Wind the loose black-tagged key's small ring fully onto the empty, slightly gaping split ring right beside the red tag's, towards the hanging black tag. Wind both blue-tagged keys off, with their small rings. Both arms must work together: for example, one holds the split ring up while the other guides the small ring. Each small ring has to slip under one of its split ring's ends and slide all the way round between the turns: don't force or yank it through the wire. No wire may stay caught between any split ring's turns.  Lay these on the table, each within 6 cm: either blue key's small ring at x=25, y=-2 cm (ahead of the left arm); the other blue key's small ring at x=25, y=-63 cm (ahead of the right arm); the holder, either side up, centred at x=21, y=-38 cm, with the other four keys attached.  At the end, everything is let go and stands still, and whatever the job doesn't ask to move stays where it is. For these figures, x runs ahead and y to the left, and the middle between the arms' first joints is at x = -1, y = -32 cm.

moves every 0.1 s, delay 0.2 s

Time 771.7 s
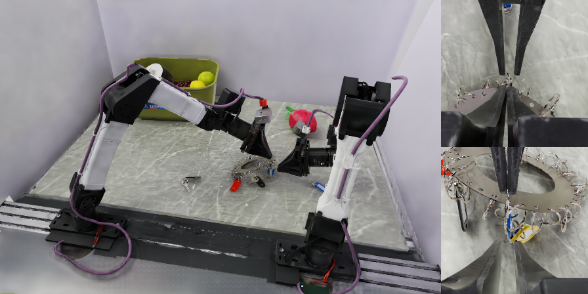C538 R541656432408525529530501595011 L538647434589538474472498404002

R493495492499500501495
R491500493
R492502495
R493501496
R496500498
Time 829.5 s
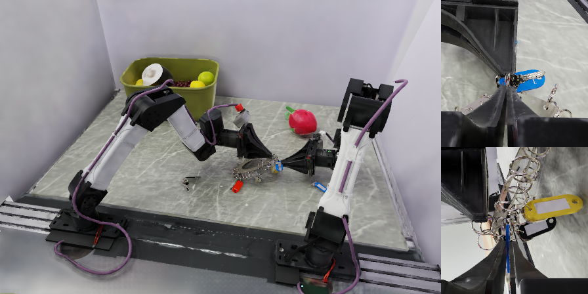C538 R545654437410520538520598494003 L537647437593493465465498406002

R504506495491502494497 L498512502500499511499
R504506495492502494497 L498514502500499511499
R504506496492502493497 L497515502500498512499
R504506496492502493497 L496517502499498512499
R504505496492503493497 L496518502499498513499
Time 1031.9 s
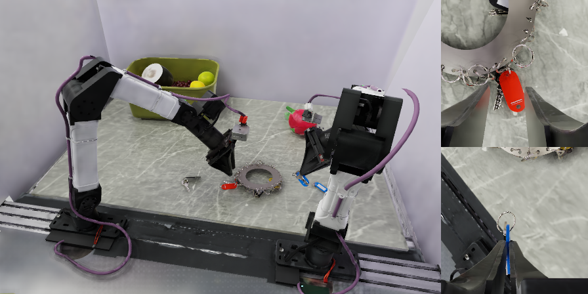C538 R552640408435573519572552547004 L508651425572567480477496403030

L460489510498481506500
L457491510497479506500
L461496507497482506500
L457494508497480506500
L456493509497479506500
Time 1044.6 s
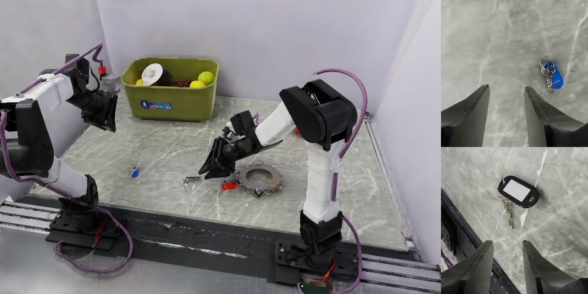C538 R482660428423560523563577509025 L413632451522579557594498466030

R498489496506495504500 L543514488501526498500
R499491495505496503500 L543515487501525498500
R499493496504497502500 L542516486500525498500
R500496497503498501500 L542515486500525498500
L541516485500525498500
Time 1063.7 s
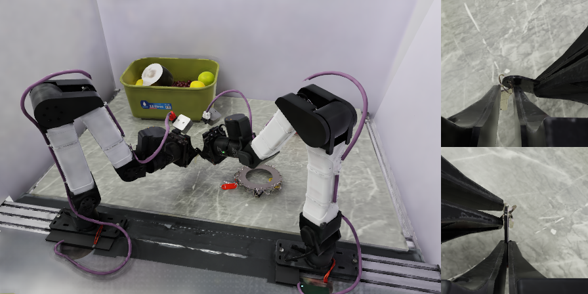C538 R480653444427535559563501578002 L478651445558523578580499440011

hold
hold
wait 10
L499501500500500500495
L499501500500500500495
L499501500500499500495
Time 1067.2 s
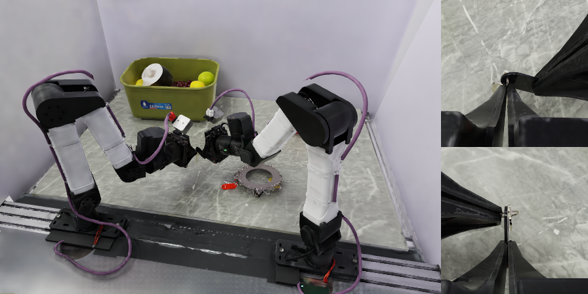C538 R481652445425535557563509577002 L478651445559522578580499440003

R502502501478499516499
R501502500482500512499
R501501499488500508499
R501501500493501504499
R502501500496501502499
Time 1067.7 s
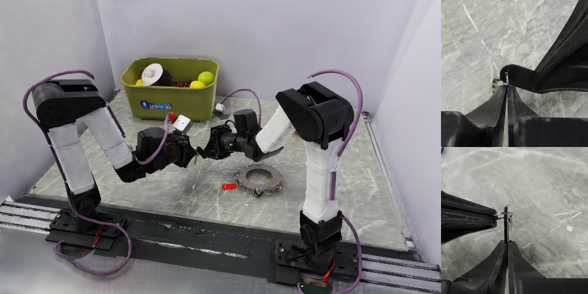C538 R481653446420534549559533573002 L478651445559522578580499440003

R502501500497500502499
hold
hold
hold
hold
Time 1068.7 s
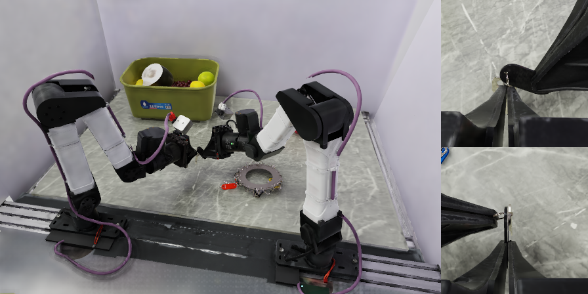C538 R481653446419534548558539572003 L478651445559522578580498440003

L502500498
R498501498 L503500497
R498501498 L504500497500503501500
R498500499 L504499497
R499500500500500500507 L503499497
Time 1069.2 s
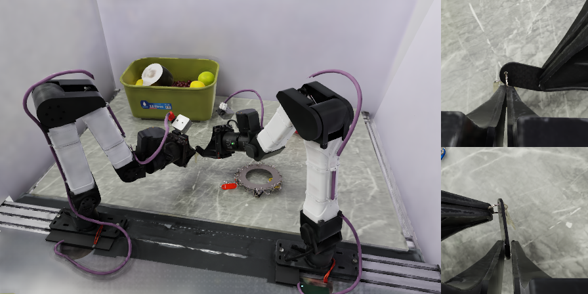C538 R482653446420534549559539571007 L477651446557522579581499442002

R499499499500499500507 L504498498
R499498500501499500506 L503496499
R499498500 L503497499
R499498500 L503497499
R499498500 L502498500
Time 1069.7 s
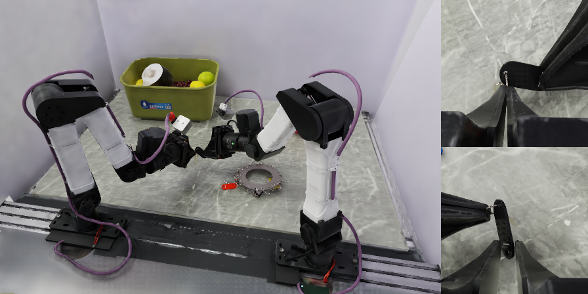C538 R482653446420535549560539570013 L477651445557523578581499441002

R501499499507497500500 L501498500
R503501497513494499500
R505503496518492499506 L501498500
R507506493521490498507
R506507493522490498508
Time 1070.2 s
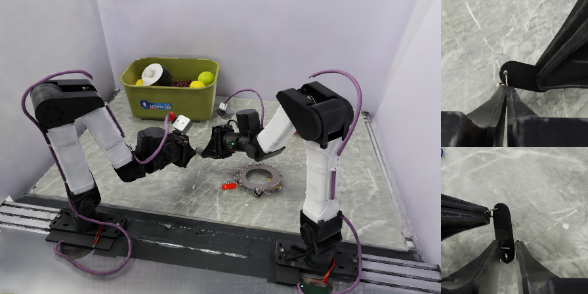C538 R482653446419532549559535573014 L477651445558523578580500440002

R507503494524489498500
R505499497520492499500
R506498497520492499500
R506498497521491499500
R506500496517493499500
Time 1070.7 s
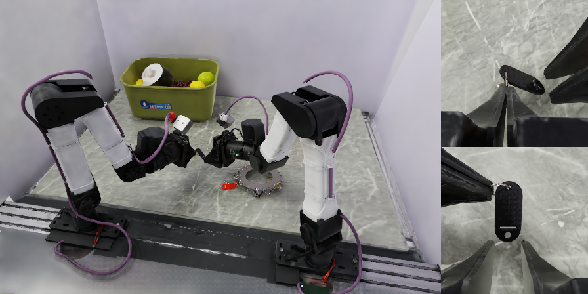C538 R484656444415525547551517584023 L477651445558523578580500440002

R505501496512495499500
R502498497507497500500
R502498497505498501500
R502500496503498500500
R502502496
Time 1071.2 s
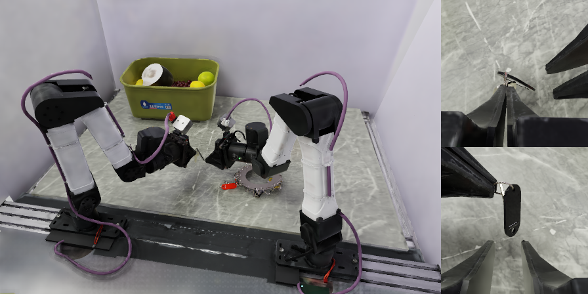C538 R485656444413519545547504588023 L477651445558523578580500440002

R503503497
R502502498
R502502499
hold
hold
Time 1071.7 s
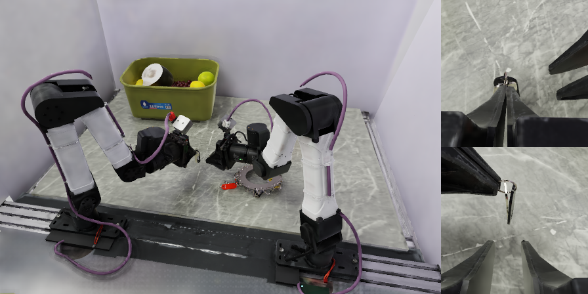C538 R485656443412518544545502589023 L477651445558523578580500440002

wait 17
R494500503501501503500
R488500506502501507500
R483499508504502509500
R482491512506502511500
R479480513509502512500
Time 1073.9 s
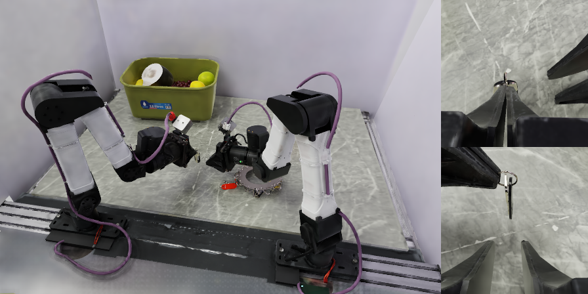C538 R485659443412518544546504589023 L477651445558523578580500440002

R481475513509501510500
R483477511507501508500
R485481509505501506495
R486485508504501504495
R486489507503501503495
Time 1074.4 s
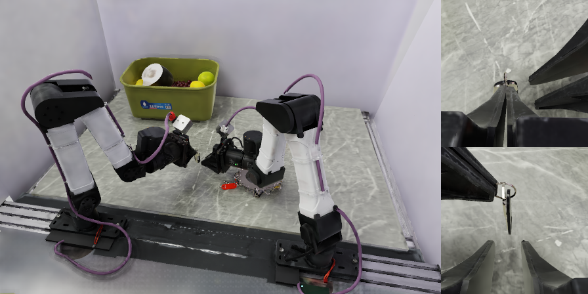C538 R481659445412510546546504589022 L477651445558523578580500440002

R487490507503501503500
R489491506502501503500
R491492505502501503500
R493491504
R492491504502500503500
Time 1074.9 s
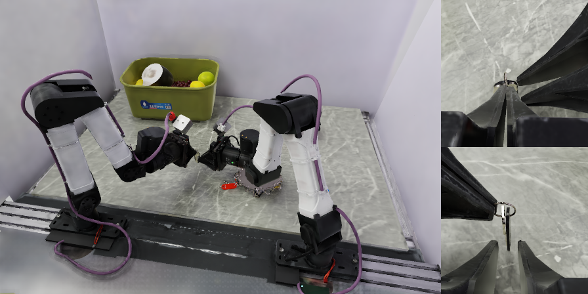C538 R479658447412509546547503588017 L477651445558523578580500440002

R492490504502500503500
R492489504502500503500
R494490503
R496493501
R499496501
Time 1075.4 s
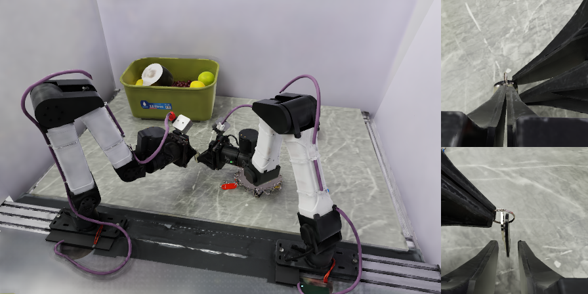C538 R478657448412507546547503588017 L477651445558523578580500440002

R500497501
R500498501
hold
hold
hold
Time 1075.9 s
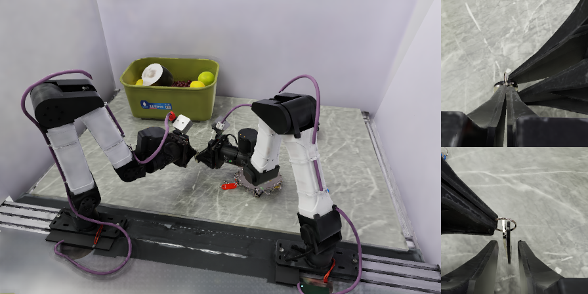C538 R477656448412506547547503588017 L477651445558523578580500440002

hold
R499499500
R498499500
R498499500500500500493
R498499499500500500493
R499500499500500499495
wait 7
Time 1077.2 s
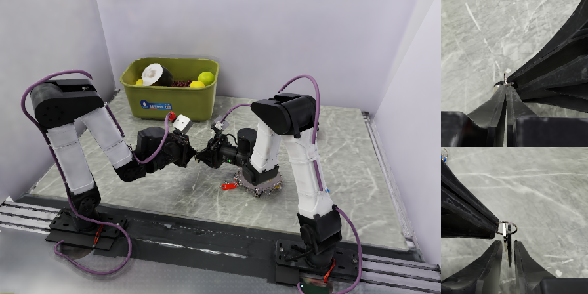C538 R476656448412506547547503588011 L477651445558523578580500440002

R500498500
R500497500
R500498500
hold
hold
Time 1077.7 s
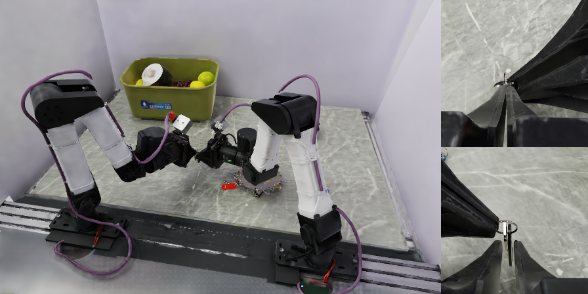C538 R476656448412506547547503588011 L477651445558523578580500440002

hold
R500500500500500500489
R500500500500500500489
R500500500500500500495
hold
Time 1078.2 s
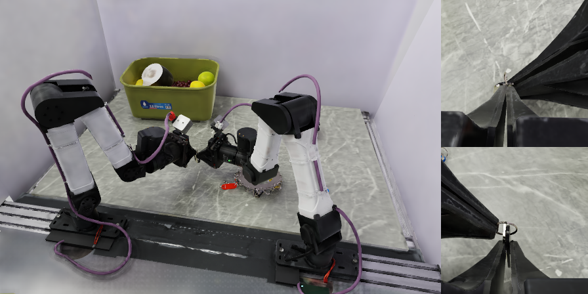C538 R476656448412506547547503588004 L477651445558523578580500440002

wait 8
L500500500500500500514
L500500500500500500507
L500500500500500500505
hold
hold
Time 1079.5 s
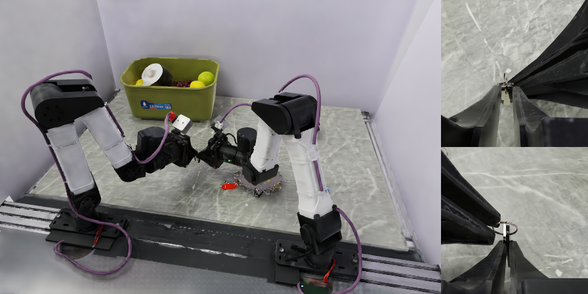C538 R476656448412506547547503588004 L477651445558523578580500440009

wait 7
L498499498
L497498496
L495497494
L494501495
L494507495498500502500
L493514495497500504500
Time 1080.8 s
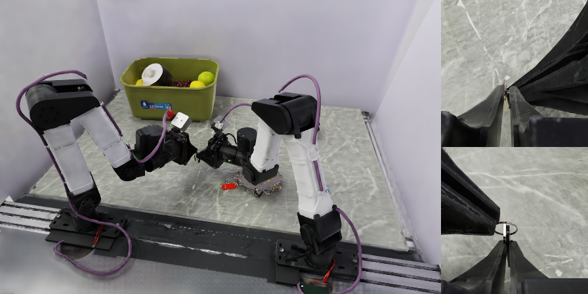C538 R476656448412506547547503588004 L478647445559519579580498440007

L493516495497500505500
L493516495497500505500
L493516495497500505500
L494515495497500504500
L495512496497500504500
L498508498498500502500
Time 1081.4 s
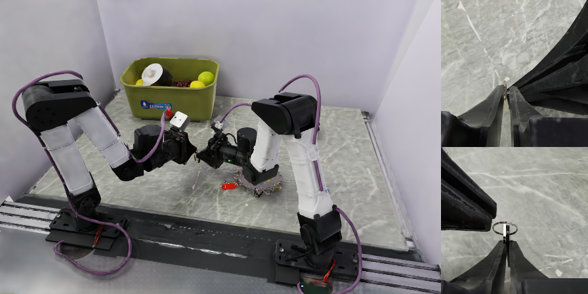C538 R476656448412506547547503588004 L477647445559519578580498440007

L499505499
hold
hold
hold
hold
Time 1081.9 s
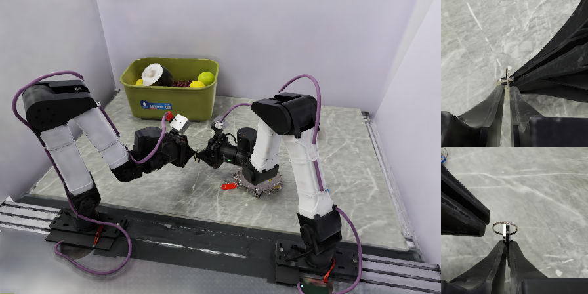C538 R476656448412506547547503588004 L476650444559522578580499440007

R510498499493500500497 L495495494500500500508
R521496499485500500497 L490491487500500500508
R529494497479500499497 L498490480499500505507
R535497495474500499497 L508489478498500509500
R534506489470498499497 L517496478497500515500
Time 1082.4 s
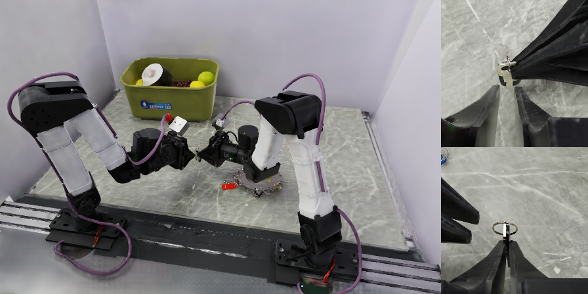C538 R480652449412508548548507587004 L475649440560523577579499439014

R532515483466497498497 L520501482496499519500
R531518480464496498497 L519502484496498521500
R531515480464497499497 L518504485496498521500
R530510481466496500497 L517507485495498522500
R529507482466497500497 L516510485495498523500
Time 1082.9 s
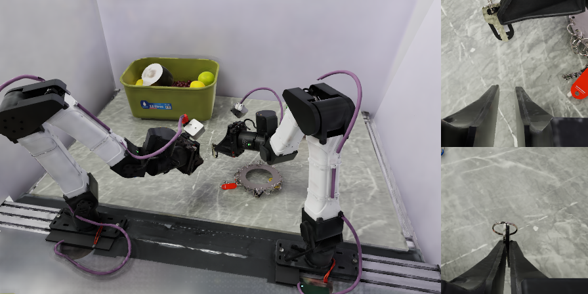C538 R493650449414521546550528582004 L485647431560535572574509434015

R529507480466496500497 L516510485495499523500
R529507477466496500497 L517508485496499522500
R529507475466496501497 L517508486497499522500
R530507474467496501497 L517508486497499522500
R529506472467495501497 L517507486497499522500
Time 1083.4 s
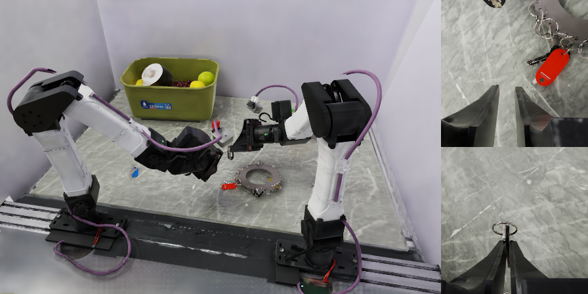C538 R506650448415536538552552567004 L495650423552553567568522430015

R529506472468495502497 L517506487497499521500
R518508473474495503497 L508503493499499516500
R516512471473495503497 L505503494499499515500
R513512470474495504497 L503502495499499515500
R514507476476496504497 L510500494499499513500
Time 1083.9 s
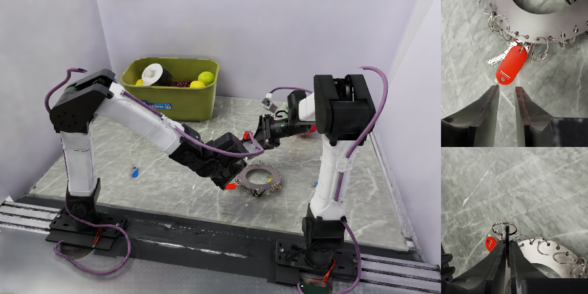C538 R519650445416548526554568549004 L505655416539568562559533426015

R510504480481497505497 L508498496500500510500
R508503480482498505497 L503498496500500509500
R505502481484497505497 L501498498500500509500
R505502483484498506497 L505497497499500507500
R506502485485499506497 L507497497499500507500
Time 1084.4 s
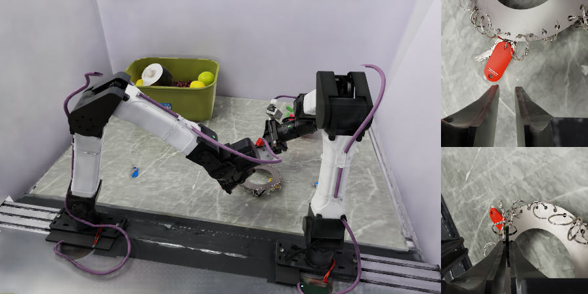C538 R524652442417553516555575538004 L509656414531573560554538425015

R505502485485499506497 L505497496499500507500
R505501486486499506497 L506497496499500507500
R504501487487499506497 L505498496499500506500
R502501488488499506497 L502497497499500505500
R499501489490499505497 L499496499499500503500
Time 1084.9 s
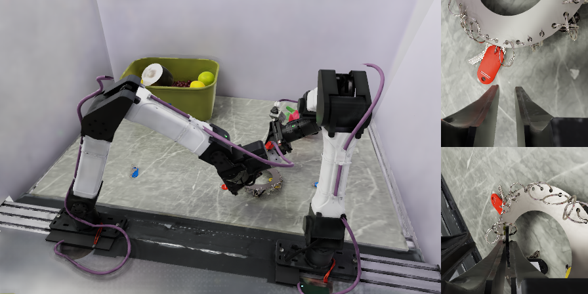C538 R527652440417554512555577533004 L512657413527575560552541425015

R497500490491499505497 L498495500
R497500491492500505497 L500494500
R496500492493500505497 L500494500
R497501492493500505497 L501494500
R497500493494500505497 L501495501
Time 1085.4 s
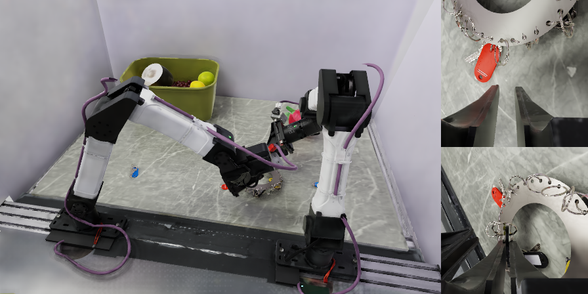C538 R528652439416554509554578530004 L512658412525577559550542424015

R497500495495500504497 L501497500
R498498498498500503497
R499497500
R500498501
hold
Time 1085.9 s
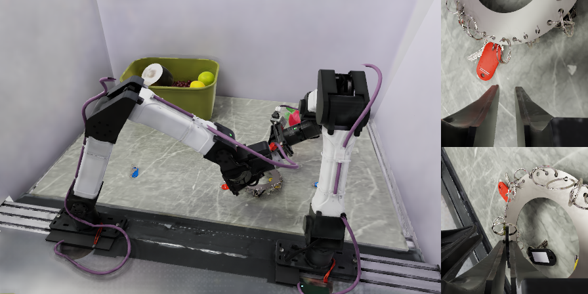C538 R527653437414551506551582525004 L512657412525577559550542424015

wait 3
L502501503504501502500
L504504505507502503500
L505506507511502505500
L504510509514503507500
L505510510516503508500
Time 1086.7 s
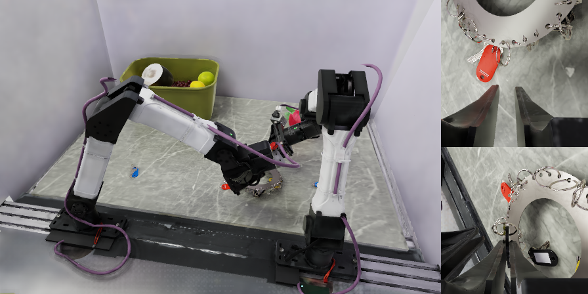C538 R527652437414551506550583526004 L513656412525576560550543425015

L506507512516504507500
L506502512514503505500
L505500512511502503500
L504499511508501501500
L505500511507501500500
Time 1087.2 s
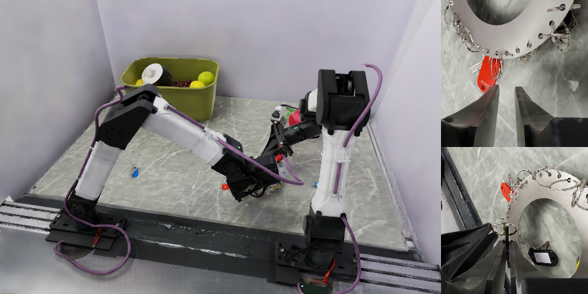C538 R527652437414551506550583526004 L514661413521571567543555428015

L504502511506501501500
L502503510506501501500
L501503508505500502500
L500502508505500502500
L499502508505500502500
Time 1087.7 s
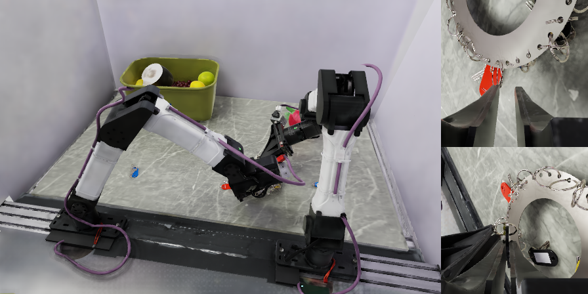C538 R527652437414551506550583526004 L516661414523570568542556429015

L498502507505500502500
L499501507505500502500
L498502507504499501500
L498502505503499501500
L498501504
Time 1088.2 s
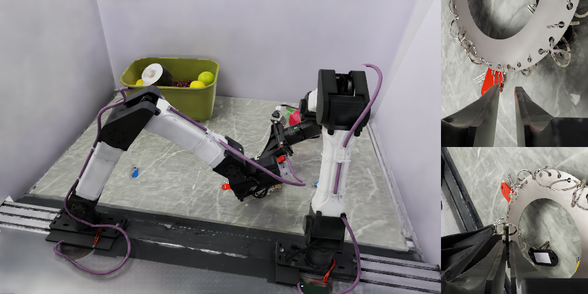C538 R527652437414551506550583526004 L516661415523568570542558430015

L498501502
L498501501
L497502501
L497502500
L498502500
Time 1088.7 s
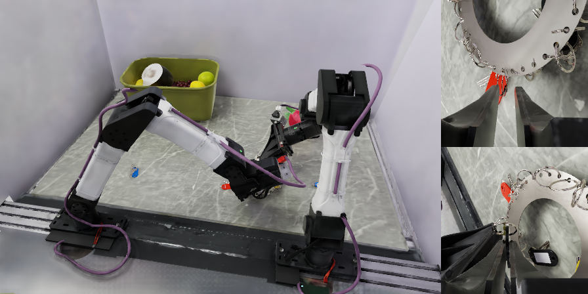C538 R527652437414551506550583526004 L516661416522566571542560432015

L498502500
L498502500
L498502500
L498502500
L498502499
L499501499
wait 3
L500500500500501500496
L500499500
L500499500500501500495
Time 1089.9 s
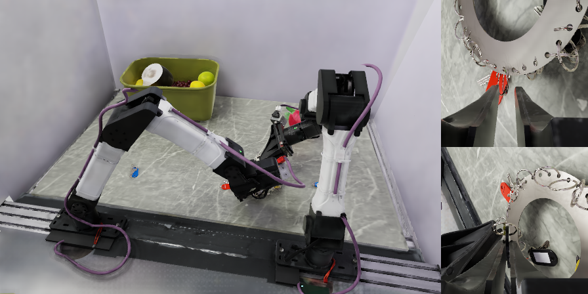C538 R527652437414551506551582526004 L516662416522567571542560432015

L501498500
L502498500
L502498500
L502498500
L501498500
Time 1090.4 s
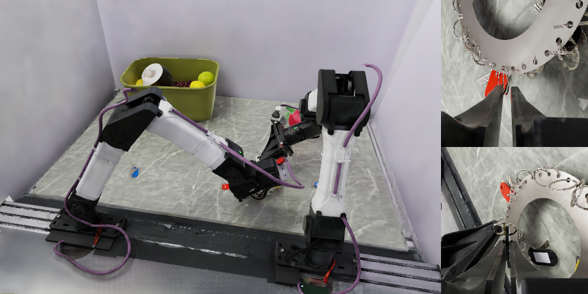C538 R527652437414551506551582526004 L515662416521567571541560432008

L501498500
hold
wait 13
L500498499499500500495
L500498499499500500495
hold
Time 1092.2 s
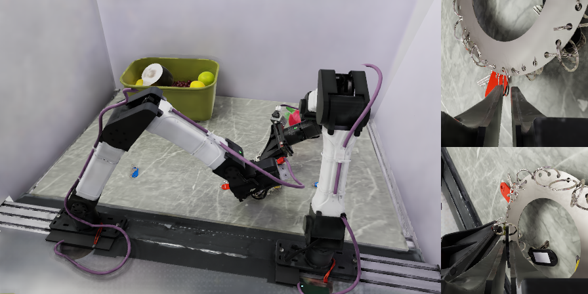C538 R527652437414551506551582526004 L516662416522566571541560431007

hold
hold
hold
hold
hold
hold
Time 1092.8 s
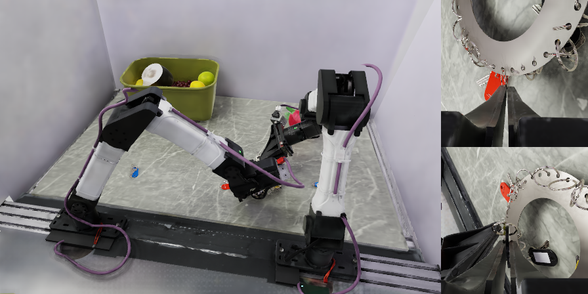C538 R527652437414551506551582526004 L516662416522567571541560431003

L501498501
L502498501
L502498501
L502498501
L502499500
hold
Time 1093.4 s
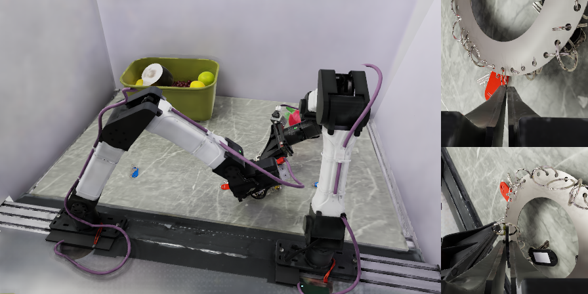C538 R527652437414551506551582526004 L515662416521567571540560431003

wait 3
L500497501500500494500
L500495501499501489500
L500493502499502484500
L500493502498503481500
L504494501498504480500
L506496501498505479500
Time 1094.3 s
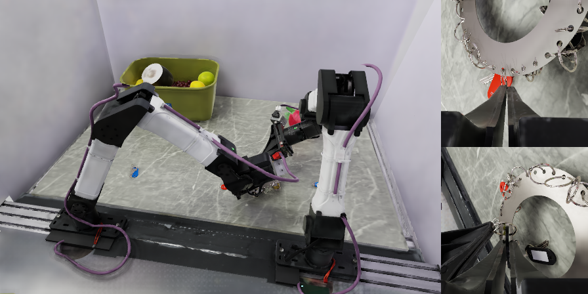C538 R527652437414551506551582526004 L514659416528566570546555430003

L507496500499505479500
L507495500499505479500
L509493500499505478500
L509492500498505478500
L509491500498505477500
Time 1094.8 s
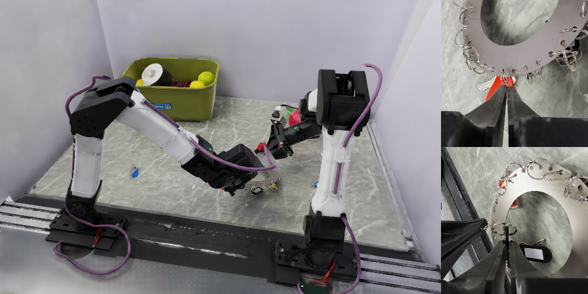C538 R527652437414551506551582526004 L513657417543560568554543428003

L509491500498506477500
L509493499499505482500
L509494498500504488500
L509496497501503492500
L506498497501503495500
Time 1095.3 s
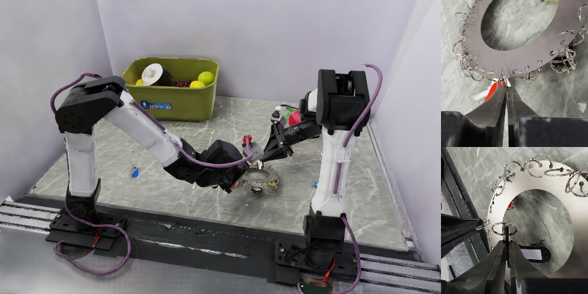C538 R527652437414551506551582526004 L513655418557551565560529425003

L503501497501503497500
L502503497500503498500
L501503497
L501502498
L501501499
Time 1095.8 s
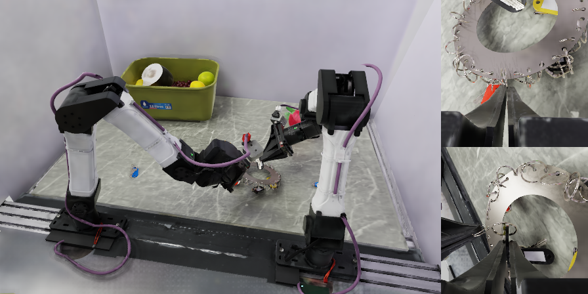C538 R527652437414551506551582526004 L515654418561548564559526424003

hold
hold
hold
L499502500
L499502500
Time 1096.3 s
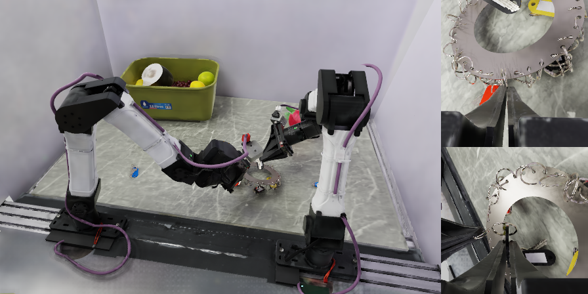C538 R527652437414551506551582526004 L515653417562547563559525423003

L499502500
L499502500
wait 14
R500498492497500501497 L499499500500501495500
R500497483495500502497 L499496501499501490500
R500495476493500503497 L500493501499502484500
R499494468491500503497 L506483502498503478500
R496491465491500504497 L511475503498504474500
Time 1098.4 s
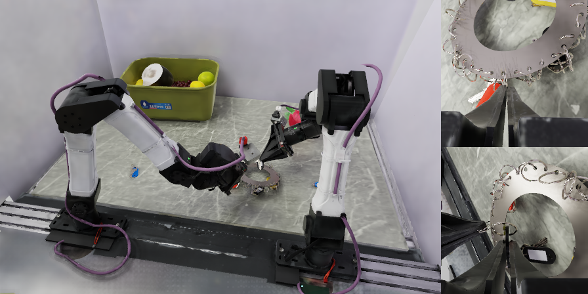C538 R527653436414551506550583525004 L513656417562547562559525423003

R493488465491499504497 L513469503498504472500
R491488466491499505497 L515466502498504470500
R488489467491500506497 L515465501498504470500
R485489467491500506497 L514469500498504475500
R482488468490500506497 L513474500499503481500
